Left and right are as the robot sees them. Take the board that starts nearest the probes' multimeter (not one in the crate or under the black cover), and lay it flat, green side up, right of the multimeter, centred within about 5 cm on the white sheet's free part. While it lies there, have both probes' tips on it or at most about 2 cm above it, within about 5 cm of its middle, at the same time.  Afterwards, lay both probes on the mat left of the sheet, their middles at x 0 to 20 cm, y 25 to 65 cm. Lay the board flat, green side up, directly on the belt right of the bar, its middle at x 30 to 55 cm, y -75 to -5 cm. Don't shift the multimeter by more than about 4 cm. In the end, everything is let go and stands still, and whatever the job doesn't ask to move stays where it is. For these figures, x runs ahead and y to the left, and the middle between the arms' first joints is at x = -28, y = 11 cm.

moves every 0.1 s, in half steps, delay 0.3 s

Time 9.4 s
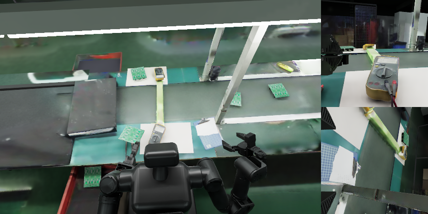C557 R602773376462556573590503544108e592787278 L460797378525519595502598480003e427772236

L620446539512522475499e476574582
L632448528510526477499e475572594
L641448516509532481499e472566606
L646458500507536488499e470558614
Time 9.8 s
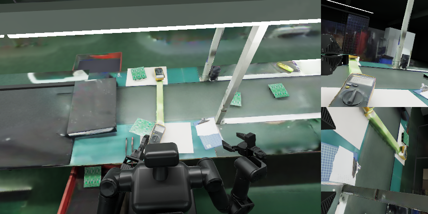C557 R602773376462556573590503544108e592787278 L480788387538505592518598487003e423785250

L645472486506536494499e467546620
L640490472504536500499e467534622
L629512463503536508499e465522624
L609532458503534516499e463508620
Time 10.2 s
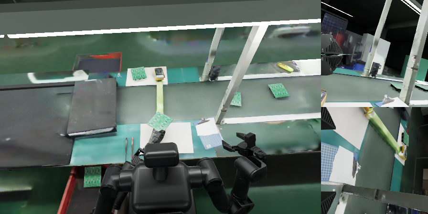C557 R602773376462556573590503544108e592787278 L509780388558496581525596487003e417797271

L589554458500530522499e464496614
L567568463502526526499e466488606
L544580469502522528499e467480596
L524586480502518530499e468474586
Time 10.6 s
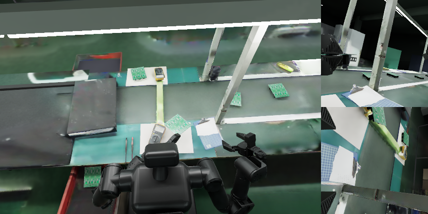C557 R602773376462556573590503544108e592787278 L531785381576502565512598483003e410799295

L507586490502512530499e473472574
L492578499502508526499e476472560
L486566501500506522499e479476545
L486550505501504516499e486482531
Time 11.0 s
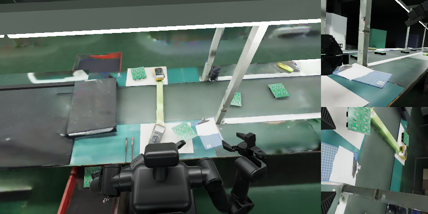C557 R602773376462556573590503544108e592787278 L537802376581518555490598483003e404795312

L492530503501502510499e493488520
L494514504e497494508
L498504502
L498504502
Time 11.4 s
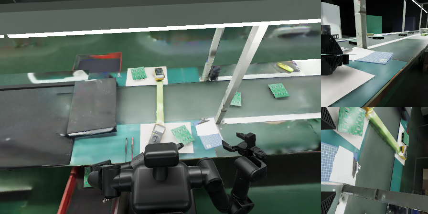C557 R602773376462556573590503544108e592787278 L535811377581527553479596484003e401792319

hold
hold
L496514500495500508531
L492526497489500517531
L494524496489500517524
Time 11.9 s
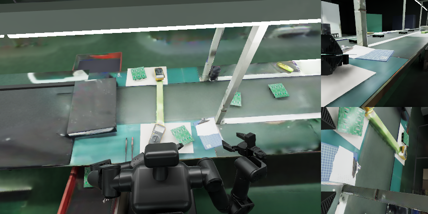C557 R602773376462556573590503544108e592787278 L535812377580528553477596484003e400791321

L496524496489500515509
L496528494487500517500
L496526496487500517500
L489512491493500510500
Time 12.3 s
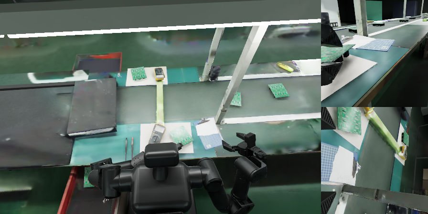C557 R602773376462556573590503544108e592787278 L533818376576541550465591477031e402791322

L479502486
L475502482
L479504480
L481502483
